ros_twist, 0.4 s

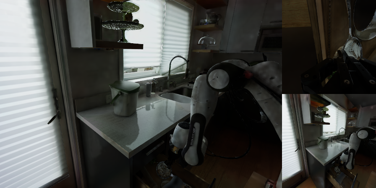R 496 31 -229, 22 0 -98, -8 100 -2, 7. Camera 55 616 471, 76 -59 -29, -61 -79 2

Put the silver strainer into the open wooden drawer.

twist: {linear: {x: 0.003, y: 0.000, z: -0.010}, angular: {x: 0.00, y: 0.00, z: 0.00}}
gripper: {position: 0.000}
